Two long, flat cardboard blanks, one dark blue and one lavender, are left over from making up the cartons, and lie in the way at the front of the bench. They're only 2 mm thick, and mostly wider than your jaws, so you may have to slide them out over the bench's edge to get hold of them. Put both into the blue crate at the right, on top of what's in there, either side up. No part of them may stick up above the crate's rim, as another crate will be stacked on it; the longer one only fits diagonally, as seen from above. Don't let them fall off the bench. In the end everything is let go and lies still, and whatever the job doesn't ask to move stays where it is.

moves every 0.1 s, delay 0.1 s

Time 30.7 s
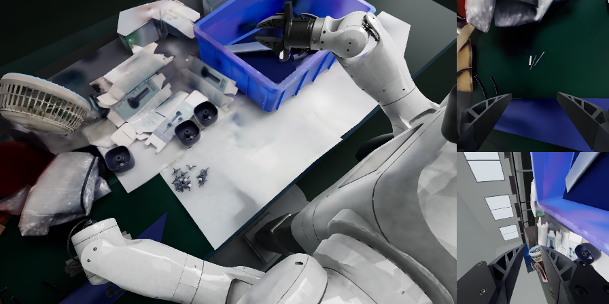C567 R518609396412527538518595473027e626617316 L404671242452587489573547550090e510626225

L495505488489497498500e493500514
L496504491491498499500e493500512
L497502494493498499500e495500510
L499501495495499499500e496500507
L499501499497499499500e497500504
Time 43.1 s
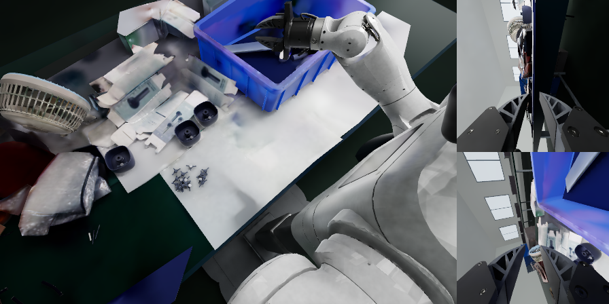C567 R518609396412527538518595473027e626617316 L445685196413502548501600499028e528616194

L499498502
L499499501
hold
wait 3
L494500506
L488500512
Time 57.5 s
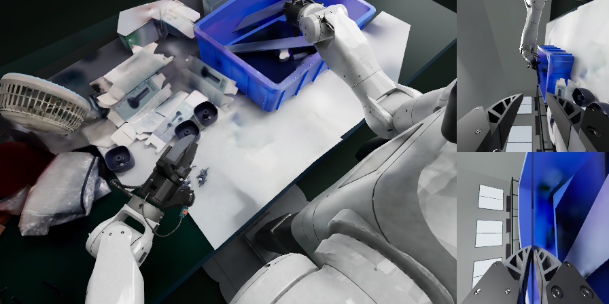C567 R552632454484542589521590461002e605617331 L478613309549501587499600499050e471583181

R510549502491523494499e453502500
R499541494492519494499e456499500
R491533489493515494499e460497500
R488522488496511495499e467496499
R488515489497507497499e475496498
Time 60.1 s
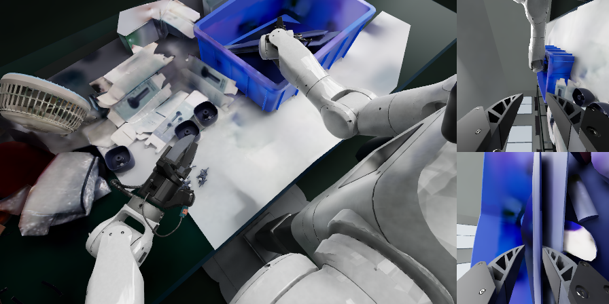C567 R552655449524553581514581443028e579617330 L478613309549501587499600499050e471583181

R495492488
R496492488
R496493490
R497497494
R499499498
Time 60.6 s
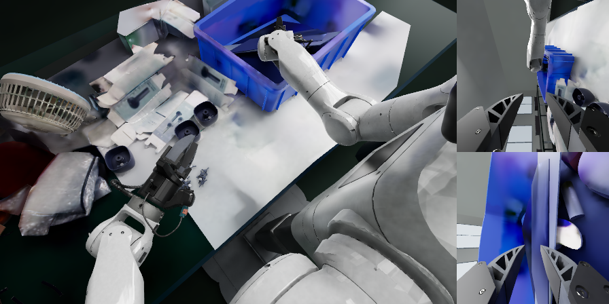C567 R550651444524553581514581443028e581619326 L478613309549501587499600499050e471583181

hold
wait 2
R494493496e498501498
R483476487500497500500e494502492
R474454475501495501500e489504484
R478440464e485505479
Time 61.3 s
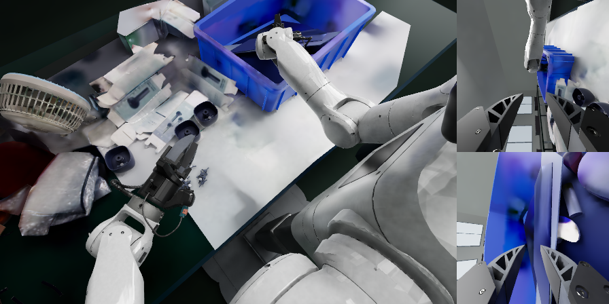C567 R545641439522553582517581443028e578620323 L478613309549501587499600499050e471583181

R489438459501501501500e484504479
R500447462500503502500e486502482
R504466474500503502500e491501488
R502486489e497501495
R499498498
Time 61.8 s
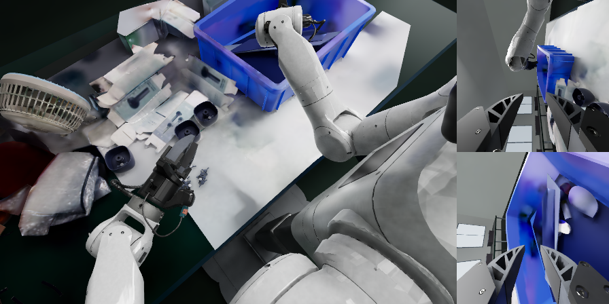C567 R543620423524553581514581443028e573621316 L478613309549501587499600499050e471583181

hold
hold
hold
hold
hold
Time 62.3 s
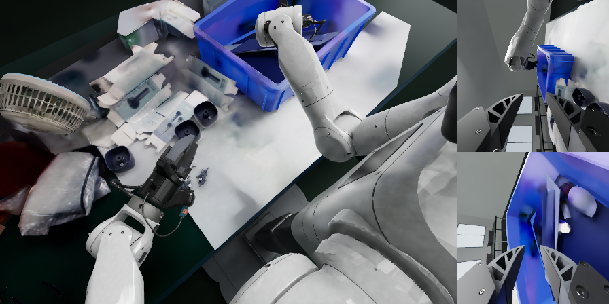C567 R543620423524553581514581443028e573621316 L478613309549501587499600499050e471583181

hold
hold
hold
hold
hold
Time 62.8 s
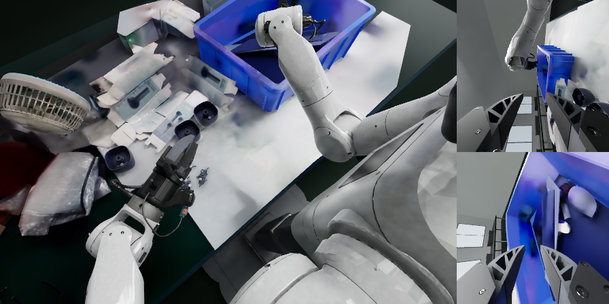C567 R543620423524553581514581443028e573621316 L478613309549501587499600499050e471583181

hold
hold
hold
hold
hold
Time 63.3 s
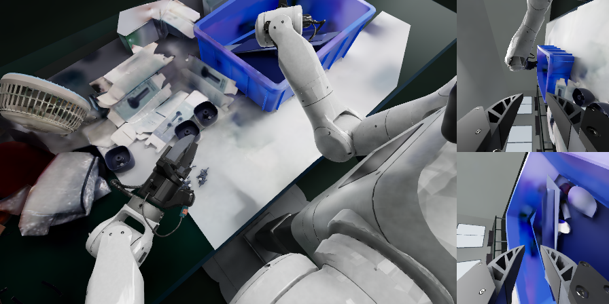C567 R543620423524553581514581443028e573621316 L478613309549501587499600499050e471583181

done
